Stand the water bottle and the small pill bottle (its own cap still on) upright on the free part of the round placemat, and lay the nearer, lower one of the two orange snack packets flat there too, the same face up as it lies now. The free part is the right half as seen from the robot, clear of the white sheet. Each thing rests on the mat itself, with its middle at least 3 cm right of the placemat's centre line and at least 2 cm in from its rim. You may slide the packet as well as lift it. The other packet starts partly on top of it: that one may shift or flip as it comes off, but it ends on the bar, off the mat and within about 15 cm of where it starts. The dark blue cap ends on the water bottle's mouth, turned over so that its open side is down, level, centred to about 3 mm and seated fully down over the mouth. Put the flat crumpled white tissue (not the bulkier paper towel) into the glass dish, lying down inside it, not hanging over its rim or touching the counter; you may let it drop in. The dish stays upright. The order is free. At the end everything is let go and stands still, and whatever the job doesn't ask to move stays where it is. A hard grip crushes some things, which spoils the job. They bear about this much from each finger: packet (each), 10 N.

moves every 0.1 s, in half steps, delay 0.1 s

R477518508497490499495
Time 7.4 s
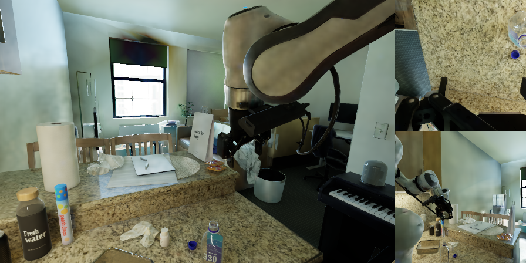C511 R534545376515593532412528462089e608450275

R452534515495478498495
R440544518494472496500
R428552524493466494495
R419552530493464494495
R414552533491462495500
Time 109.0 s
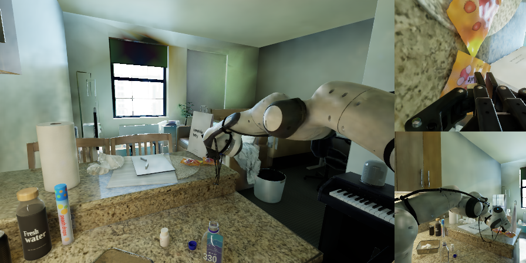C511 R519591530464568564467427559008e573516385

R554500528503526503500
R548500529505524502500
R545500526505520502500
R541500523505518502490
R539500524505518502495
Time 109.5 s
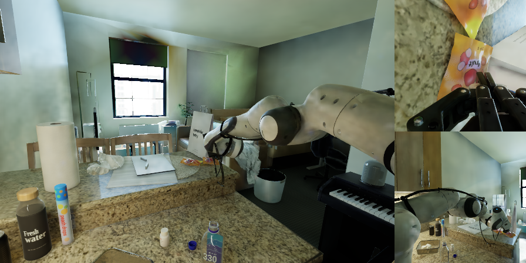C511 R524592533472568568475426563005e571518384

R542498525505518502500
R541498523504516500500
R535498519504512500500
R533498514503508501500
R529498511503506501500
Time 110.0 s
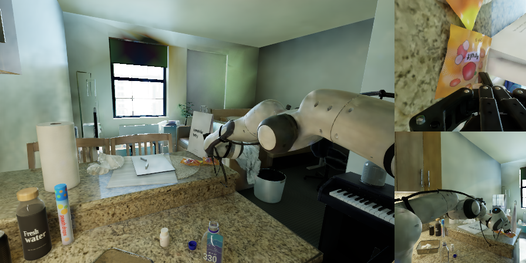C511 R526592535476567571479425563000e569522384

R531498510501506502500
R531496510501506502500
R531496510501506502500
R528498509
R518500505
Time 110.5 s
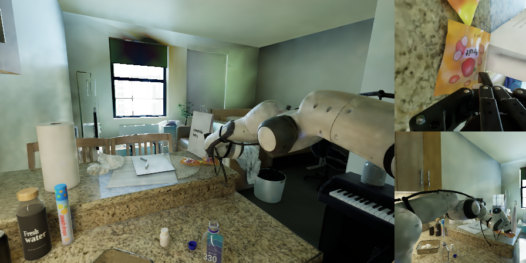C511 R528592536477566571481425563000e570522384

R511500504
R504500500
hold
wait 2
R484502499502496499500
R470504496
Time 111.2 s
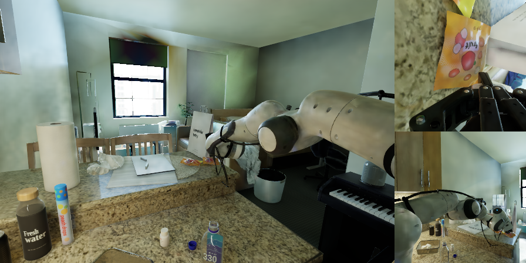C511 R530592536477566572482425564000e570523384

R455506494502494499500
R444508493502494499500
R442508493502494499500
R443508495502494499500
R447508495
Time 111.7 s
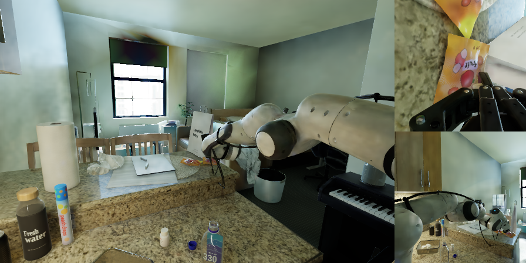C511 R523592535475565572479424561000e568526384

R454508497501498502500
R466508498
R480506500
R492504501
R496502502
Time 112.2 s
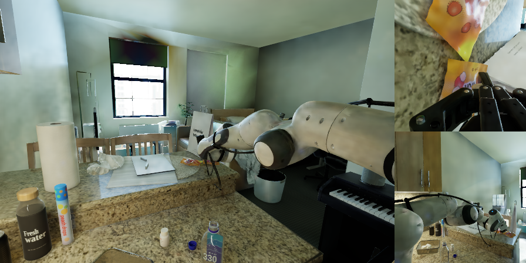C511 R516593534473563572478423559000e567531383

hold
R497506499
R497512499
R499516498
R500520500
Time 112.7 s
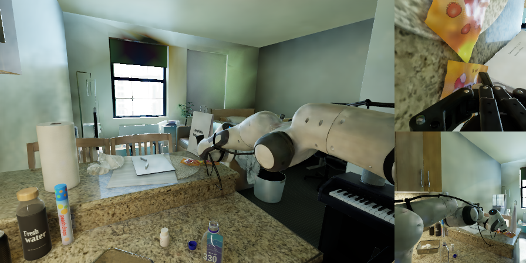C511 R516594534473564572478423560000e567532383

R500520500
R501518502
R501518502
R502516504
R503512503
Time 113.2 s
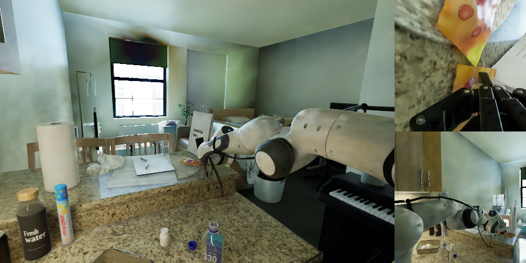C511 R515597534473564572478423561000e568536382

R503506503
R503504503
R503502503
R505502502
R505502502
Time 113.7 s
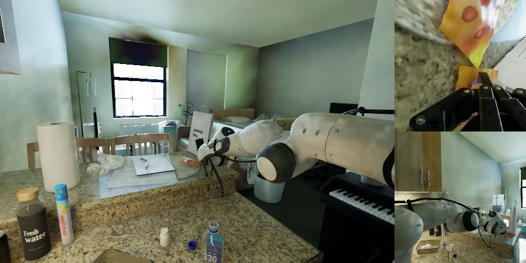C511 R515598534473564572478423560000e569539382

R505502502
R504502500
hold
hold
hold
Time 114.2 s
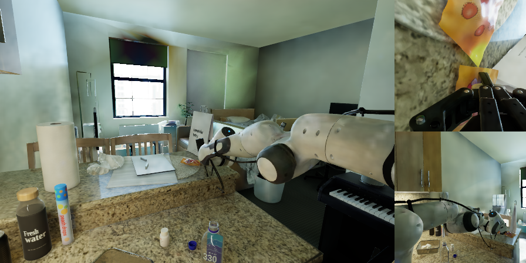C511 R516598534473564572478423560000e569540382

hold
R501504497
R502508495
R506508493
R509508491
R513506490
R516502486
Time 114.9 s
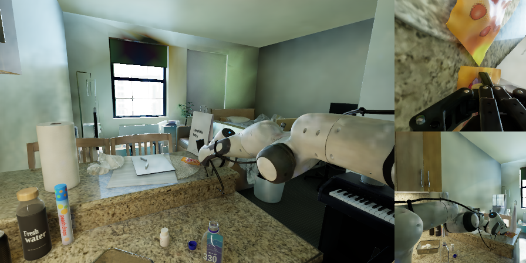C511 R516600534473564572479423560000e569539382

R519500485
R522500481
R524500480
R523502478
R522502477
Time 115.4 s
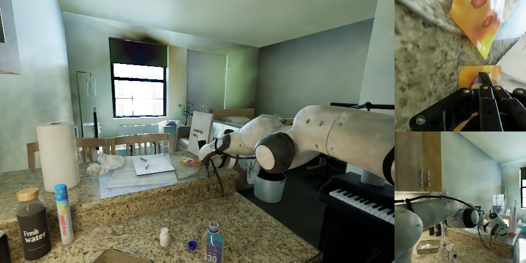C511 R519600533473563573480422560000e568533383

R522502477
R524502476
R524502476
R521502477
R515502480
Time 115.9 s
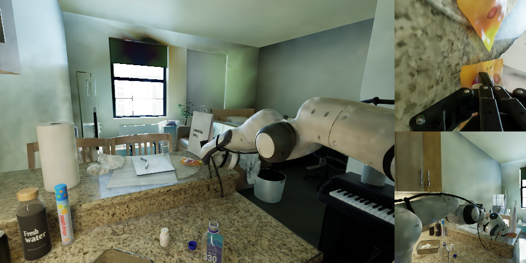C511 R522600532473563573480422560000e568528384

R510502482
R508502483
R507500486
R507500486
R505502487
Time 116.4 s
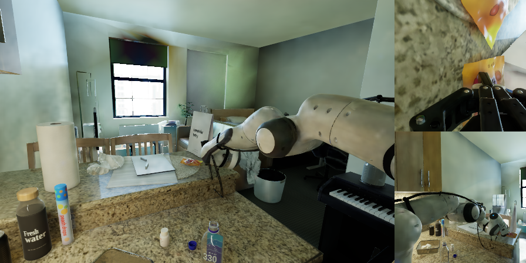C511 R523600531473564572480423560000e569525384

R504502489
R503504492
R503504497
hold
hold
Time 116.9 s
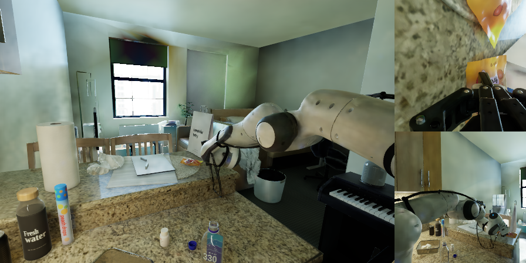C511 R523600529473564572478424561000e568522384

hold
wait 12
R500482496
R502466486
R505444463
R509426437
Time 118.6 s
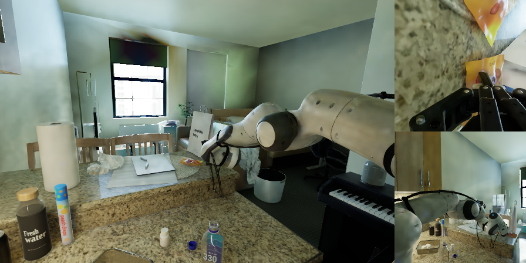C511 R523598530474563573479422559000e568520383

R509428408493494494500
R508434387491492491500
R507444371488490488500
R510462388489492490500
R510476381489488485514
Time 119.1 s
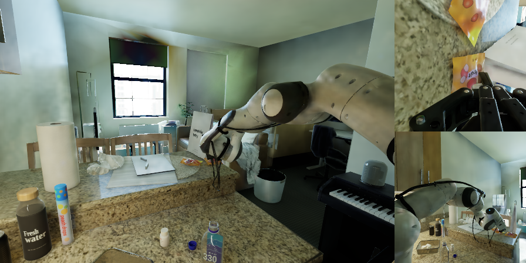C511 R523587520473562573477422558000e570502381

R512486376489484481507
R510490368490480478500
R510490388492484482500
R510486386492482482505
R510486381491480480505
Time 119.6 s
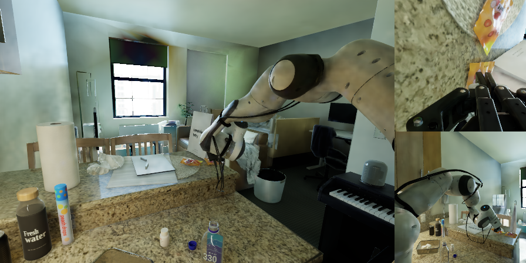C511 R522585505472567569466426558008e571488376

R508484373492478477500
R508484391494482481500
R508484387493482479505
R509484384493480479505
R512484376494478476500
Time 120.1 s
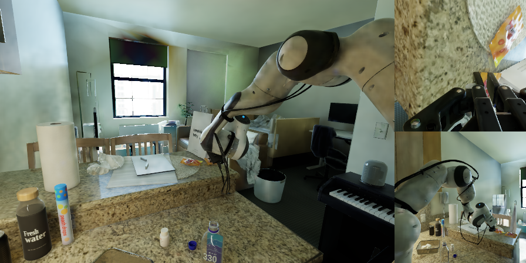C511 R520584490472572563453432556015e572477369

R514486395493482479500
R517484393493482479504
R517484387493480479500
R514486377492478477500
R516488394491482480500
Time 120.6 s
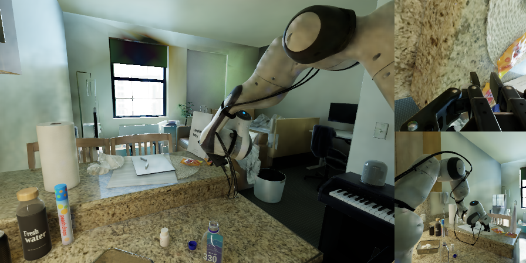C511 R519582475473576559440439551021e570469361

R517486391491482480505
R517486387491482480505
R517486378490480478500
R516486396492484482500
R517484391492484482505
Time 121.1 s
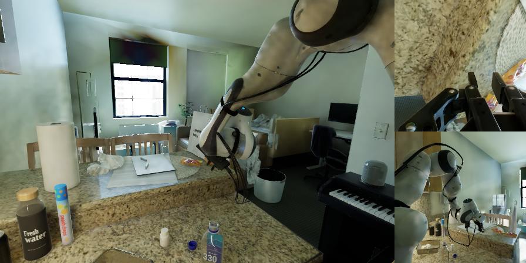C511 R517581460476580555428447545027e567462350

R518486389491482480505
R518486380488480479500
R516488396489484485500
R515488392489484485500
R520492390490482483500
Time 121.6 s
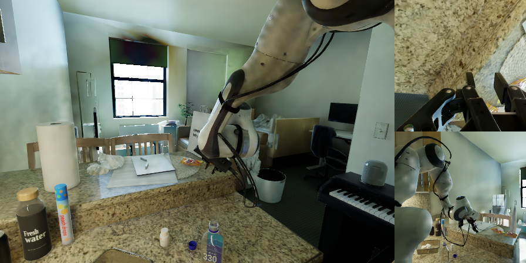C511 R516579445480584551418457538032e563457336

R519492382489480481500
R516496396488486488500
R514498390486488489509
R516502390485488487509
R516502381486486484507
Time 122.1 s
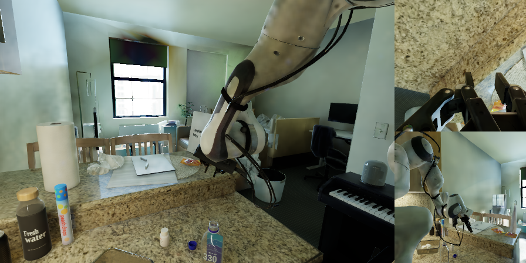C511 R515577430484587548409468528037e563453322

R512506396487490491500
R513510393486488489505
R517514391485488487505
R518512384486486484500
R516516405488490488500
